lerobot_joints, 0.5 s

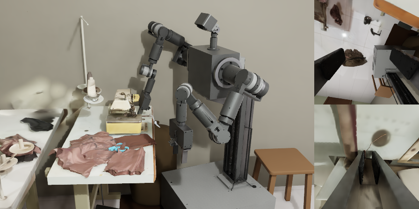R joints 27 106 86 100 -63 -2 -90, 364 -287 18, 33 -7 -94, 20 98 0, 13. L joints -121 -77 112 -115 -32 135 -39, 379 415 87, 1 1 -100, 2 -100 -1, 86. Camera 950 1679 845, -32 -88 -34, -94 34 0
{"right_j1.pos": 27.5, "right_j2.pos": 106.2, "right_j3.pos": 86.5, "right_j4.pos": 100.0, "right_j5.pos": -62.9, "right_j6.pos": -2.4, "right_j7.pos": -90.4, "right_grip.pos": 15, "left_j1.pos": -121.0, "left_j2.pos": -77.0, "left_j3.pos": 112.2, "left_j4.pos": -114.8, "left_j5.pos": -31.5, "left_j6.pos": 135.5, "left_j7.pos": -38.7, "left_grip.pos": 100}

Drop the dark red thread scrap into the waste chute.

{"right_j1.pos": 27.5, "right_j2.pos": 106.5, "right_j3.pos": 87.3, "right_j4.pos": 99.8, "right_j5.pos": -62.5, "right_j6.pos": -1.7, "right_j7.pos": -90.2, "right_grip.pos": 13, "left_j1.pos": -121.0, "left_j2.pos": -77.0, "left_j3.pos": 112.2, "left_j4.pos": -114.8, "left_j5.pos": -31.5, "left_j6.pos": 135.5, "left_j7.pos": -38.7, "left_grip.pos": 100}
